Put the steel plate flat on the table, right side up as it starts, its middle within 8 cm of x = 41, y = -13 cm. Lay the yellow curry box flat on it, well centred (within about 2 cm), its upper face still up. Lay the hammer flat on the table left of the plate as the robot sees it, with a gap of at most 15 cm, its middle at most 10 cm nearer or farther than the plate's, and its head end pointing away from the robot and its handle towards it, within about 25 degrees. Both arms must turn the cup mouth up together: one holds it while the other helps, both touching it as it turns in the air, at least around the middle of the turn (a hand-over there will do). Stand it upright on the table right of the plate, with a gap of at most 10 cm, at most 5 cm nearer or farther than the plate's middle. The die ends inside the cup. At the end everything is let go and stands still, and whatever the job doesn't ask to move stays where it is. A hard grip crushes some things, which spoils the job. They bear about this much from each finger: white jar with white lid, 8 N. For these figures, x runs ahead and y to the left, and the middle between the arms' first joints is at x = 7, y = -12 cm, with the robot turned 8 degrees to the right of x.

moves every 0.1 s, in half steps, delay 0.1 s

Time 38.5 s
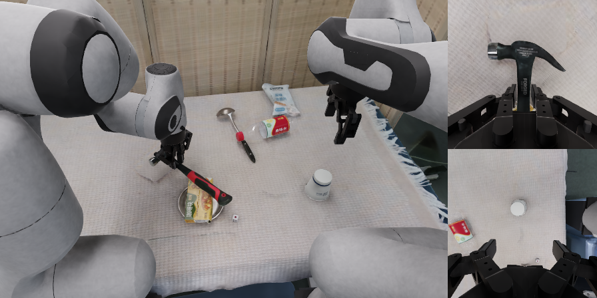C549 R567637379499600500502500400085e570553261 L466693398500600498567501574023e448549319

L432476446504558497490
L433484449505556498490
L439500451505556498490
L442512453505556498490
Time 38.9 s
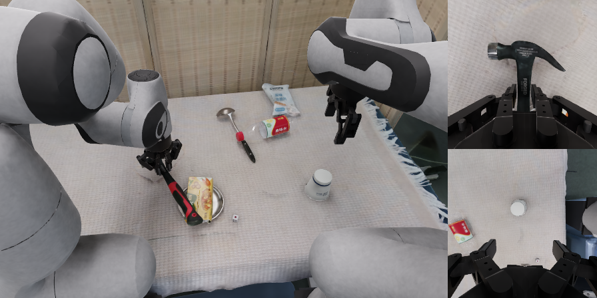C549 R567637379499600500502500400085e570553261 L457694392500600498586501551023e447548314

L447522458504556497490
L450526461504554497490
L462518473503540499490
L471522482503530499490
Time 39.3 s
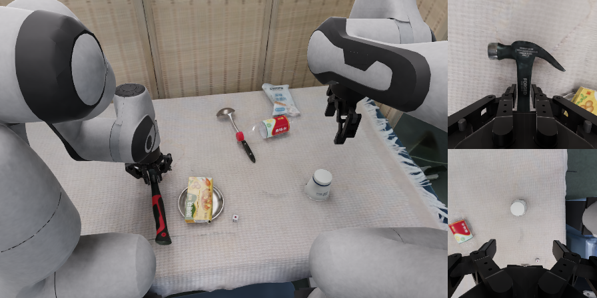C549 R567637379499600500502500400085e570553261 L450699386500600499596500526023e445548314

L478522490503524499490
L481522493503520499490
L480518495503516499490
L481516498502512501490
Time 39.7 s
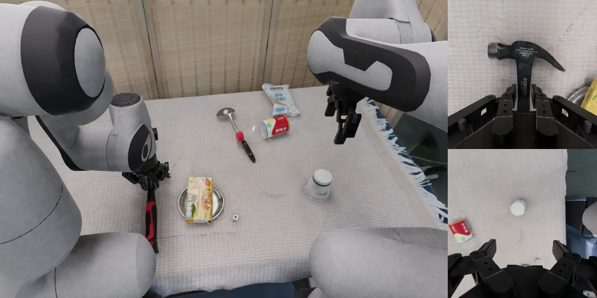C549 R567637379499600500502500400085e570553261 L448703384501600499599500516023e444549317

L485512499502508501490
L487510500502506501490
L488510503
L489504504
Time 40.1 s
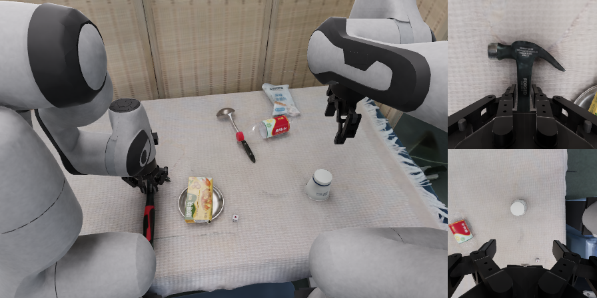C549 R567637379499600500502500400085e570553261 L447706383500600499599500513023e443550321

L491504505
L491502505
L491502505
L491502505
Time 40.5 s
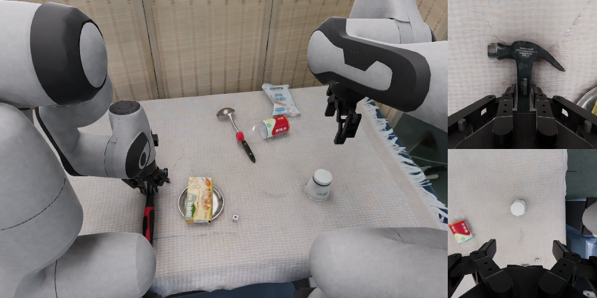C549 R567637379499600500502500400085e570553261 L447707383500600499599500511023e443551322

L491502505
L492502503
L492502503
L492502503
L492502503
L492502503
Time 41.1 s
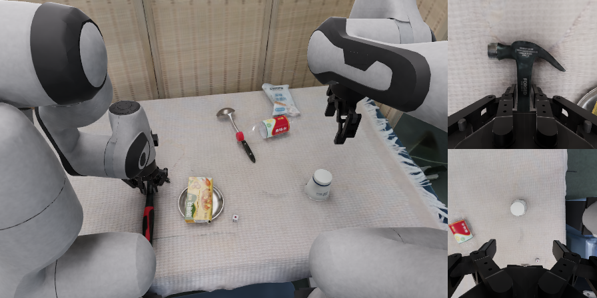C549 R567637379499600500502500400085e570553261 L446707383500600499599500511023e443551322

L495502502
hold
hold
hold
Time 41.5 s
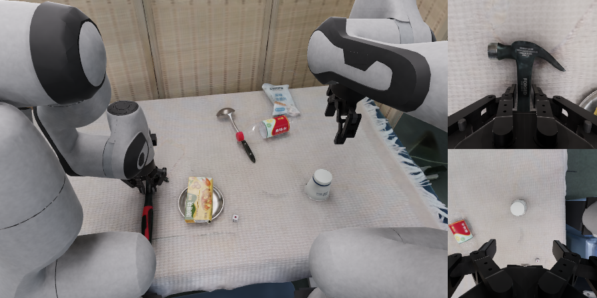C549 R567637379499600500502500400085e570553261 L445707384500600500599500512023e442551322

hold
R504514502500500500489 L501502498498500499522
R506530505500502500489 L501502498498500499522
R512558508500504500490 L501492498498500499522
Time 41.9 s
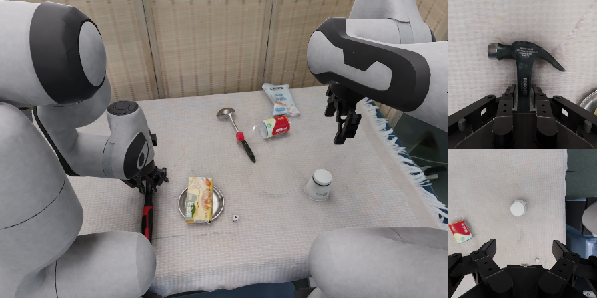C549 R567637379499600500502500400079e570553261 L445707384500600500599500512027e442551322

R517582515 L503482499500502500514
R522592519500506500500 L504474500
R526600521500508500500 L512456499500504496467
R527600522500508500500 L515440496499504493467
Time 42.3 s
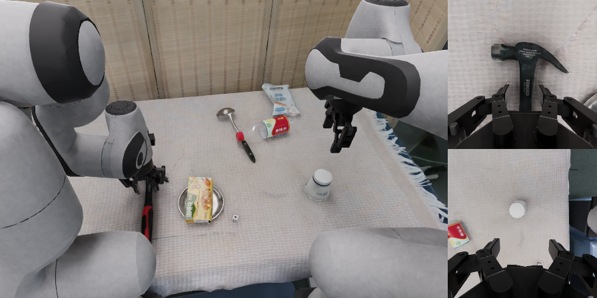C549 R568647380499600500501500400074e570551264 L444707384500600500599500513044e442551322

R529602523501508498500 L517424492500504491468
R523578517 L514430489498504495484
R523578517 L522428486499506488500
R524580520499506497500 L530430483499506479500
